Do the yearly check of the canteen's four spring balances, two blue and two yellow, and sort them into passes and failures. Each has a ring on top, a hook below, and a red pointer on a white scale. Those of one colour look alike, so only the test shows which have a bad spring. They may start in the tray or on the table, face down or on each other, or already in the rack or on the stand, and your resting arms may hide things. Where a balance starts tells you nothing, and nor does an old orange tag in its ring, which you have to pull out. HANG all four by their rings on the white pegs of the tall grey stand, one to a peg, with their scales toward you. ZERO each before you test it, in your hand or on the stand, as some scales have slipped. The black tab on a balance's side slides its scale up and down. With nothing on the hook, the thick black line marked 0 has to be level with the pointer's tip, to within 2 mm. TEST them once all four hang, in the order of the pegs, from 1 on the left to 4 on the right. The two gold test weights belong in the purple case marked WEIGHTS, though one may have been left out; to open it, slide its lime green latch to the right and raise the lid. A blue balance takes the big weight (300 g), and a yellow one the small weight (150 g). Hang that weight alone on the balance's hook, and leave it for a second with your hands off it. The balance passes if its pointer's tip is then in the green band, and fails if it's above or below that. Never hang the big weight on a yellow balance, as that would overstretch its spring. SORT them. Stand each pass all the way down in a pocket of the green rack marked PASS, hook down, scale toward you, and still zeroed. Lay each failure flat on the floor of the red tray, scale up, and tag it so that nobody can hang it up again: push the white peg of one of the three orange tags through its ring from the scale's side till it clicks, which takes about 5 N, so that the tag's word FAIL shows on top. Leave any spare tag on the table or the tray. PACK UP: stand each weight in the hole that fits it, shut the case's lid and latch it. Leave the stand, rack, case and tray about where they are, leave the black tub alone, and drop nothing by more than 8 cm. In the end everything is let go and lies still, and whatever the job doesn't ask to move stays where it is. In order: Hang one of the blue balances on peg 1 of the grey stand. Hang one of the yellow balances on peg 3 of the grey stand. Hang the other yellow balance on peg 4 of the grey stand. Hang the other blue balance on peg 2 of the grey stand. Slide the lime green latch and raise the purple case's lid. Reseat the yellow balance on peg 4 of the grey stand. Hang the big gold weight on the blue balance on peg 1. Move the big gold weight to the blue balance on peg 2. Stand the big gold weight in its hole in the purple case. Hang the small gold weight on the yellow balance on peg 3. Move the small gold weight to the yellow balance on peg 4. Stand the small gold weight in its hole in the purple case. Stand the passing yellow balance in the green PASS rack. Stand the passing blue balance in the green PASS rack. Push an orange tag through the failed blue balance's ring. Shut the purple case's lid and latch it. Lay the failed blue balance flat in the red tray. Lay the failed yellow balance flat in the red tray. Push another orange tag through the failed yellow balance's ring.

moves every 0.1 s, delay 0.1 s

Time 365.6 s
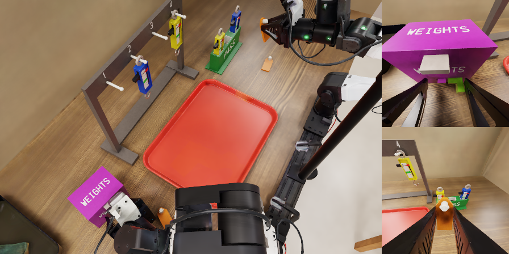C560 R555639418427534559563500578029 L449691299433546559567503574065

L510517497498498494500
L510516497498498494500
L510516497498498494500
L509515498499498495500
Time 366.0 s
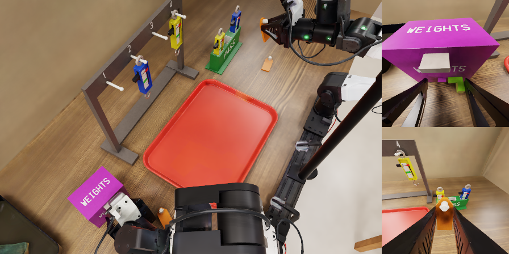C560 R555639418427534559563500578029 L450692298433547558566502575065

L506511499499499496500
L503505500500499498460
L500500500500500500460
L500499500500500500466
